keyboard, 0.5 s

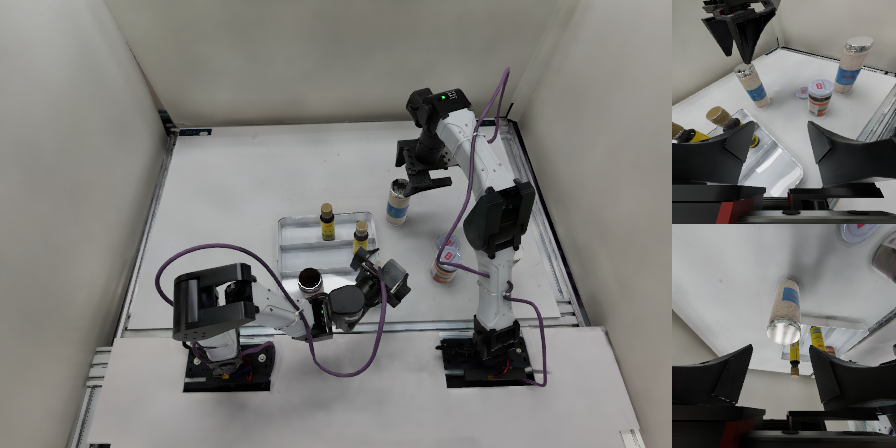R 158 767 588, -3 100 7, 15 7 -99, 86. L 109 802 368, 65 5 76, 74 18 -64, 85. Camera 950, -2 86 51, 100 2 0

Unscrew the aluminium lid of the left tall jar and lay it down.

R> a1 f1 w1 L> d1 r1
